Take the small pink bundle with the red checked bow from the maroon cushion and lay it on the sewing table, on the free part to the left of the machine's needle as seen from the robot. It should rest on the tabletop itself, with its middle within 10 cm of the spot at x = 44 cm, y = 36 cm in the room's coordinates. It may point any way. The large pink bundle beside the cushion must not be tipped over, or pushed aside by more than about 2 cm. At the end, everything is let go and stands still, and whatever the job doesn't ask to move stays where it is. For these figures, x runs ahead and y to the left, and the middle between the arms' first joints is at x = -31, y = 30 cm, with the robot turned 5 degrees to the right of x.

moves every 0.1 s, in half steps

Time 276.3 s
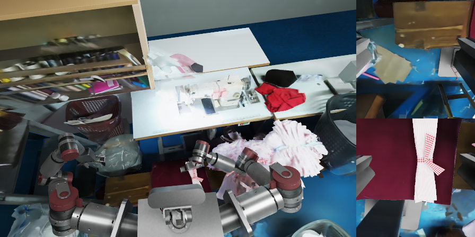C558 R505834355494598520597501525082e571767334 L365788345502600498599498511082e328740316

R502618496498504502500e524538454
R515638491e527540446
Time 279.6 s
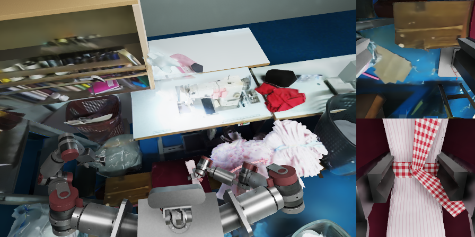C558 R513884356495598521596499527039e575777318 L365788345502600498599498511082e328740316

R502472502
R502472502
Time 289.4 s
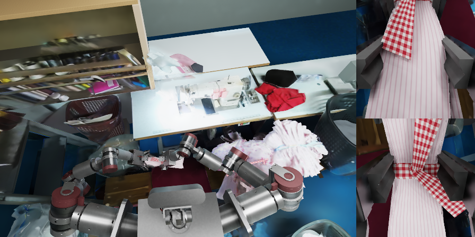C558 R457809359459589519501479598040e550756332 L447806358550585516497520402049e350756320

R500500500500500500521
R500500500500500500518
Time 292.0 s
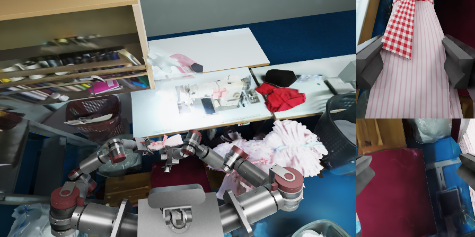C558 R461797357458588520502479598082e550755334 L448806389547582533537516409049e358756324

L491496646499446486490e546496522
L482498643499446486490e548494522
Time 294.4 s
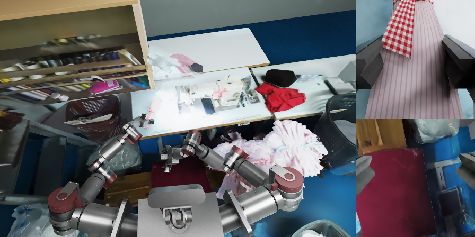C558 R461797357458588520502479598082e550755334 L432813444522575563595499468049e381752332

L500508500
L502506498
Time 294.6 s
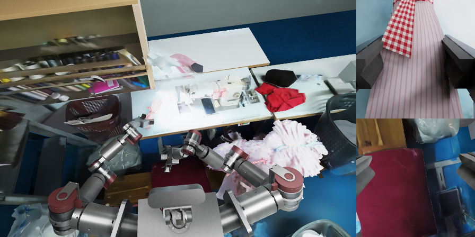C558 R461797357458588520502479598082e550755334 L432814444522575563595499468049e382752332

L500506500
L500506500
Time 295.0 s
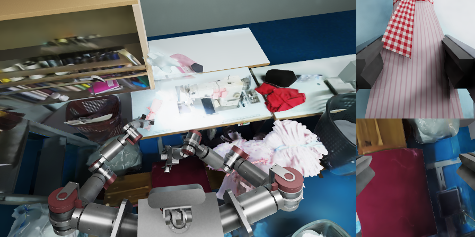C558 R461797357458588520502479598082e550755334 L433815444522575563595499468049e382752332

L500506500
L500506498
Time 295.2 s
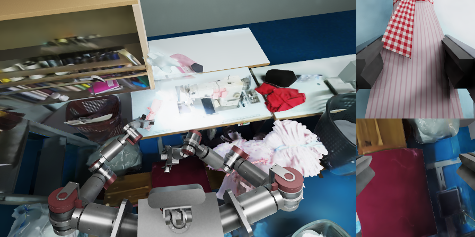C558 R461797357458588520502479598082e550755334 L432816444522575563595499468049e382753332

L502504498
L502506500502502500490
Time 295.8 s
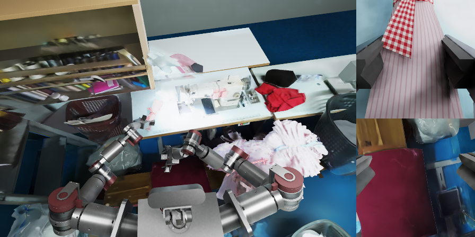C558 R461797357458588520502479598082e550755334 L433817444522574564595499468049e382753331

hold
hold
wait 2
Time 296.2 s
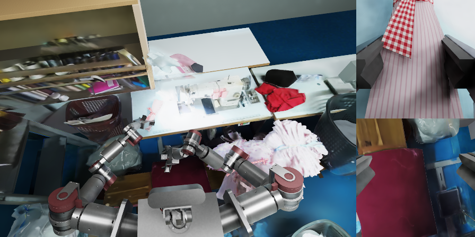C558 R461797357458588520502479598082e550755334 L433817444522574564595499468049e382753331

L500500500500500500521
L500500500500500500521
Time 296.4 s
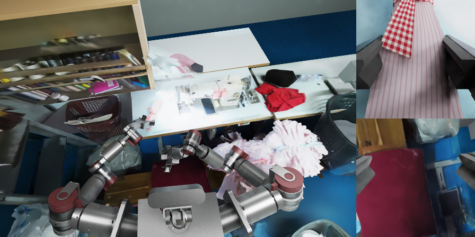C558 R461797357458588520502479598082e550755334 L433817444522574564595499468058e382753331

L500500500500500500518
L498500500500500500505
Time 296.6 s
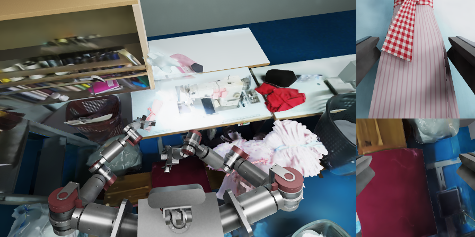C558 R461797357458588520502479598082e550755334 L433817444522574564595499468068e382753331

hold
hold
hold
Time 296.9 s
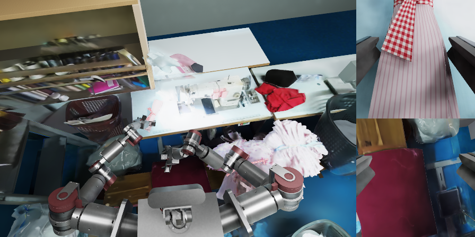C558 R461797357458588520502479598082e550755334 L433817444522574564595499468069e382753331

L498490496500500500513
L497478492500500500513
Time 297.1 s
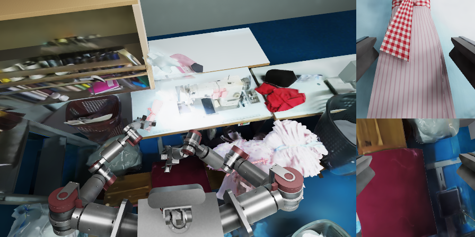C558 R461797357458588520502479598082e550755334 L433816444522574563594500467072e382754331

L495474492500500500509
L495476490
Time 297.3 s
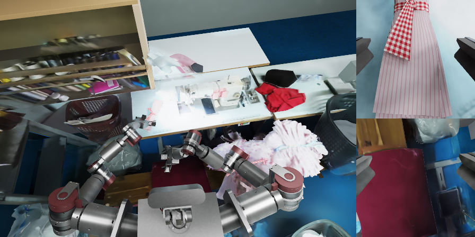C558 R461797357458588520502479598082e550755334 L433813442523574563594500467081e380754331

L495474490
L495474492
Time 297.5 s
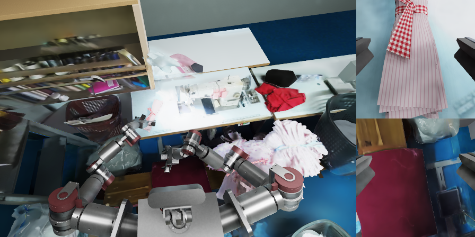C558 R461797357458588520502479598082e550755334 L433810441522574563594500467081e378754331

L493474491
L495476492
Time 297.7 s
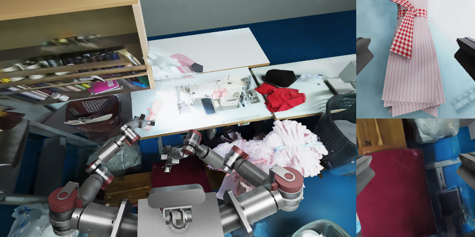C558 R461797357458588520502479598082e550755334 L432807440522574563594500467081e377754331

L496488496
hold
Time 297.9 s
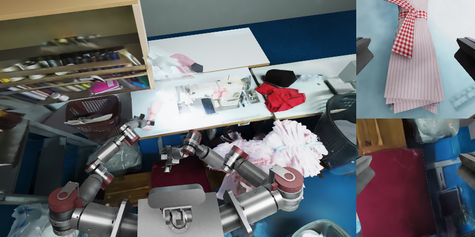C558 R461797357458588520502479598082e550755334 L432806440522574564594500467081e377754331

hold
hold
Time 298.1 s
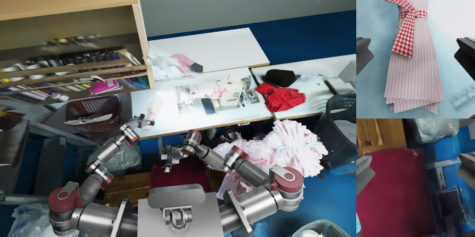C558 R461797357458588520502479598082e550755334 L432806440522574564594500467081e377754331

hold
hold
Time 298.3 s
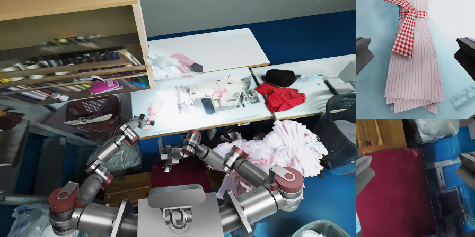C558 R461797357458588520502479598082e550755334 L432806440522574564594500467081e377754331

hold
hold
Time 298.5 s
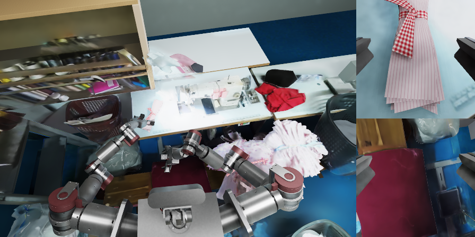C558 R461797357458588520502479598082e550755334 L432806440522574564594500467081e377754331

hold
hold
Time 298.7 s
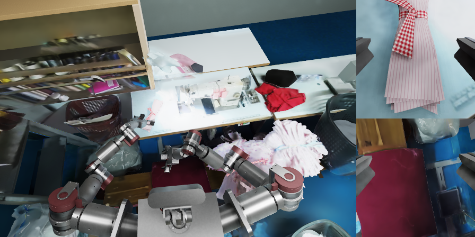C558 R461797357458588520502479598082e550755334 L432806440522574564594500467081e377754331

hold
hold
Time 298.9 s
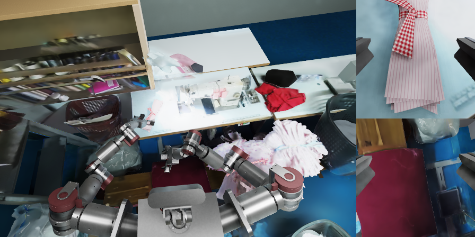C558 R461797357458588520502479598082e550755334 L432806440522574564594500467081e377754331

hold
hold
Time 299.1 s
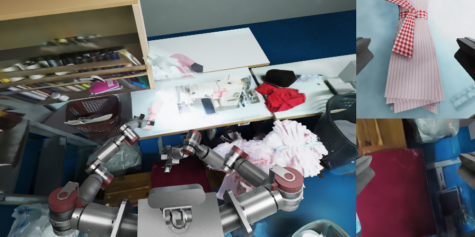C558 R461797357458588520502479598082e550755334 L432806440522574564594500467081e377754331

done
